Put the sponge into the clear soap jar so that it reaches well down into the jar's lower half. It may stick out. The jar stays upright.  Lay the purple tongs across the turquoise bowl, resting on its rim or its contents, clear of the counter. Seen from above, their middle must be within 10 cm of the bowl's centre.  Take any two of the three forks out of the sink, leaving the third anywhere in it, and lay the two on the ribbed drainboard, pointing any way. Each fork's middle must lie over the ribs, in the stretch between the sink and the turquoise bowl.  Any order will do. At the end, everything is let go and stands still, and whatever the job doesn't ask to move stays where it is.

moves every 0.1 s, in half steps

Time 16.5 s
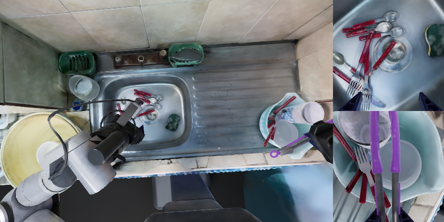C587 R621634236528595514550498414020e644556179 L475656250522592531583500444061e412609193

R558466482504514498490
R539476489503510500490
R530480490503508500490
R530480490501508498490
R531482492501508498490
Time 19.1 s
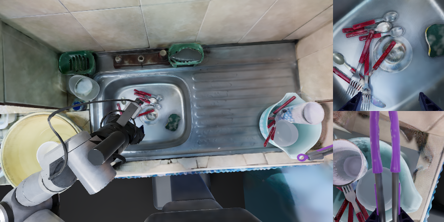C587 R638628231531594515539501408020e640549163 L475656250522592531583500444061e412609193

R513560488494494500490
R509560489
R508570494500496500490
R504562490
R502562489
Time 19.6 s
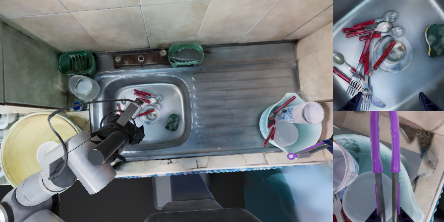C587 R640643230531594516542501409020e640550164 L475656250522592531583500444061e412609193

R501564496
R497560492
R495534493
R497530495
R500532497
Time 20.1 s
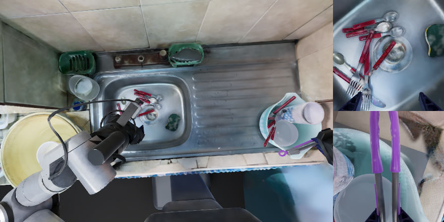C587 R640654230531594516543501410020e642552169 L475656250522592531583500444061e412609193

R498532493
R498526496
R498522496
R498518496
R500516494
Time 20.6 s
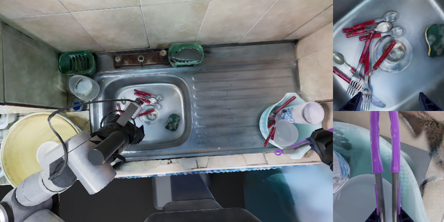C587 R640659230531594515543501410020e643553172 L475656250522592531583500444061e412609193

R500514497
R500514497
R500514497
R498512496
R498506496
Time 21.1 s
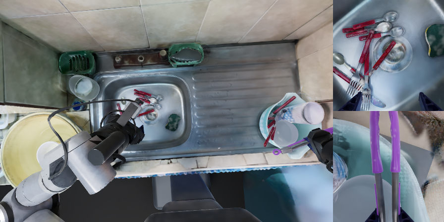C587 R640661230531594515543501410020e643554173 L475656250522592531583500444061e412609193

R500504497
R500504497
R500504497
R500502497
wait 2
R500502497497500500540 L492526509499506502492
R500500497499500502540 L484554518499512502492
R500500500500500500540 L481566513496510499495
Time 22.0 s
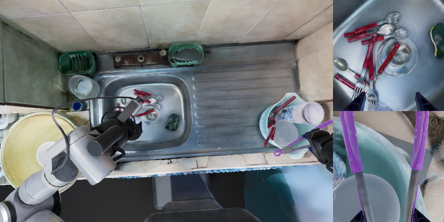C587 R640662229530594514543500410047e643555173 L473660253523592531579501439054e412610192

R502500501500500500528 L479568511496510499491
R498500499500500500513 L477572514497512500492
R500500500500500500505 L479568511497510500500
L481568510497510500492
L478570513497512500492
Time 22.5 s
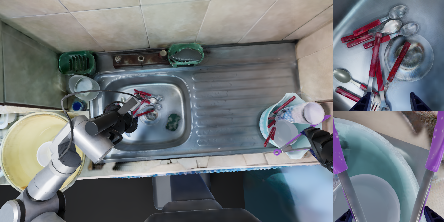C587 R640662230531594514542500409074e643554173 L468677258527592528571501429041e413615189

L478568510496510499495
R500476500 L479568511496510499491
R500454500 L481572513497512500492
R500448506 L481566510497510500495
R491448508501498498506 L480564514497510500492
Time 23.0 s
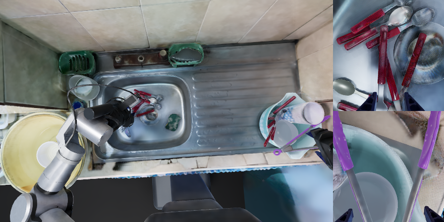C587 R640654229531594514542499409075e642552170 L463693262529593524562500421029e416620189

R484444510501496498506 L480568517497512500492
R484448512 L483560520498512499495
R475448513503496500512 L492530512
R467446516500494500512 L498506506
R467450516501494498507 L503498503
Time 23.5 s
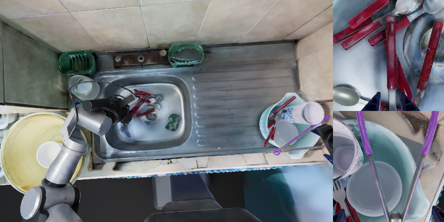C587 R634641231530594514545499411090e642551168 L460703265531593521557499418023e419623191

R481472513
R485478508502498501512
R482476505500498500512
R484474512503496500507
R485480508
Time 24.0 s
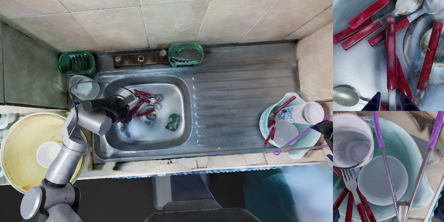C587 R629635233530594516547500412102e642552170 L461703265531593521557499418023e419623191

R489484506
R490486505
R493488505
R493490505
R493490505500498500500
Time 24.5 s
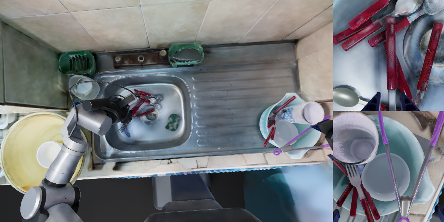C587 R627632234530594516548500412102e642552171 L461702265531593521557499417023e419624191

R493490505
R493490505
R497494503
hold
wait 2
L503524500500498500500
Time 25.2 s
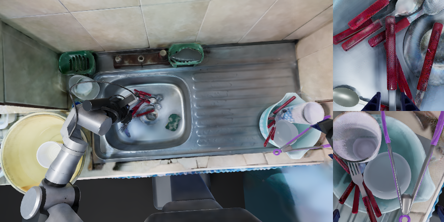C587 R626631234530594516549500413102e643553171 L461702265531593521557499417023e419624191

L504548498500496500500
L500548494
L495538490
L494526489
L495520488
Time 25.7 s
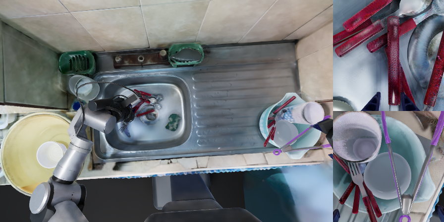C587 R626630234530594516549500413102e643553171 L462710267531592522558500418023e422627192

L495514488499498502478
L495512488499498502478
L495510488497500500491
L495510488
L496508489
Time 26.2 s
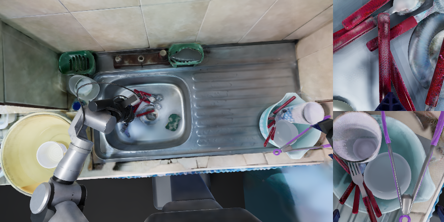C587 R626630234530594516549500413102e643553171 L462711266531592523558500418000e422627192

L496506489
L497492492
L497476495
L498444499
L500420500
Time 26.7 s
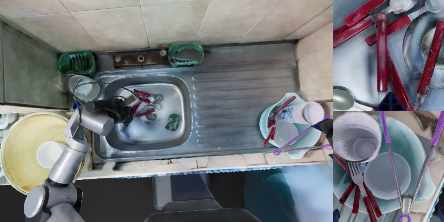C587 R626630234530594516549500413102e643553171 L461704264531593521558499419000e419624191

L502408504
L505406507
L505402512
L504402511
L504438511
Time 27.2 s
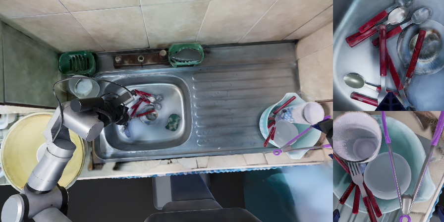C587 R626630234530594516549500413102e643553171 L461684264531593520559498419000e414616192

L504476511e502500504
L502494504
L502496504
hold
hold
L505528510500498500522
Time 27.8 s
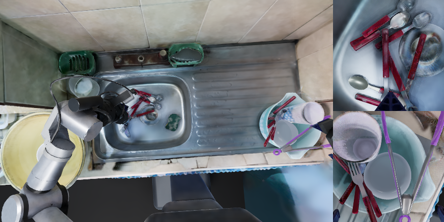C587 R626630234530594516549500413102e643553171 L461682265531593522558500419003e415616192

L508556518500496500522
L511562521500496500515
L505540518
L505530512
L504528511
